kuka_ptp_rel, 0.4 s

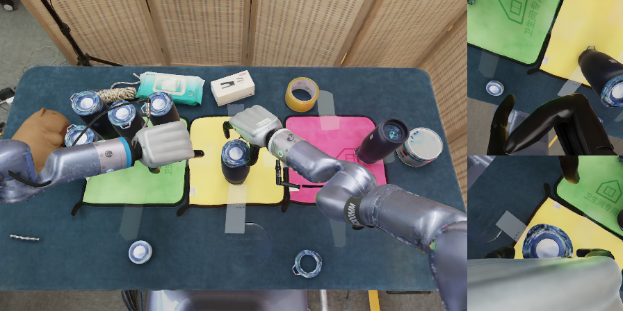R joints 92 -68 -8 -80 -53 21 18, 496 -25 201, -29 34 -90, 81 59 -3, 77, tips -11 84 131, -20 147 143, -27 81 91, -40 84 74, -56 80 64. L joints -69 -57 -10 -77 135 35 -35, 455 116 220, -19 -8 -98, 39 -92 0, 86, tips 21 76 136, 32 148 144, 34 79 85, 49 83 74, 61 81 59. Camera 229 -18 865, 35 1 -94, 3 -100 0

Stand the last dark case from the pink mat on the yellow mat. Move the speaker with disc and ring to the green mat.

R: PTP_REL {A1 -2.88, A2 4.39, A3 -2.36, A4 -2.91, A5 -0.08, A6 1.77, A7 -1.50}
R: GRIP(84.5)
L: PTP_REL {A1 -5.00, A2 -4.55, A3 -1.81, A4 1.23, A5 -1.39, A6 -6.45, A7 0.31}
L: GRIP(93.2)
